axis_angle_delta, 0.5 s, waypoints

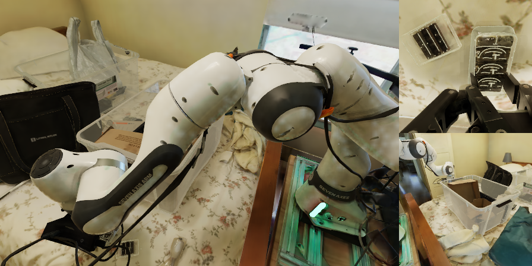R 585 377 60, -4 -19 -98, 97 22 -8, 36. Camera 211 571 716, 32 -72 -62, -89 -45 5

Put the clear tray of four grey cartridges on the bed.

position: 0.7 0.4 -1.9; rotation: 0.05 -0.74 -0.67 2.3; gripper: 0.0
